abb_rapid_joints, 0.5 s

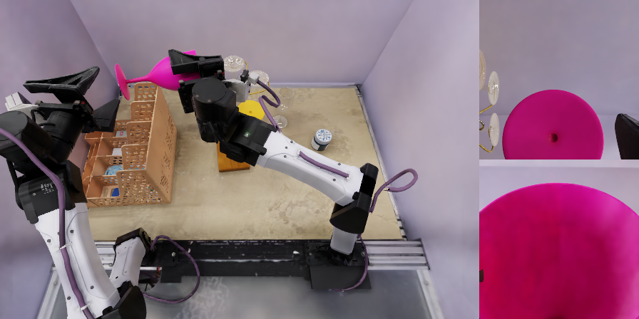R joints 64 107 114 -6 48 89, 334 141 472, 96 27 0, 0 0 -100, 79. L joints 25 47 69 -22 30 -90, 276 304 472, 100 -9 0, 0 0 100, 87. Camera -112 11 859, 48 -1 -88, 0 -100 0
T_ROB_R: MoveAbsJ [63.9,106.5,113.7,-6.0,48.2,89.1], vmax, fine, tool0;
T_ROB_R: g_MoveTo 79.2;
T_ROB_L: MoveAbsJ [24.8,46.9,69.4,-22.0,29.6,-90.4], vmax, fine, tool0;
T_ROB_L: g_MoveTo 87.0;

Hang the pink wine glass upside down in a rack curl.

T_ROB_R: g_MoveTo 65.9;
T_ROB_L: MoveAbsJ [20.7,47.1,69.7,-21.4,25.9,-90.1], vmax, fine, tool0;
